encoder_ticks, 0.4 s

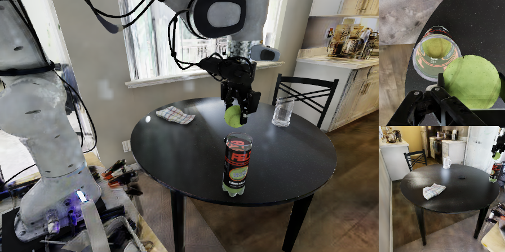R joints -15 -5 -17 -128 0 124 -16, 438 -270 264, 2 1 -100, 26 96 2, 66. Camera -7 -556 503, 59 66 -47, 74 -67 -1
1877,1993,1855,588,2051,3464,1867,66

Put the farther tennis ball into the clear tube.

1857,2001,1846,609,2042,3439,1998,26
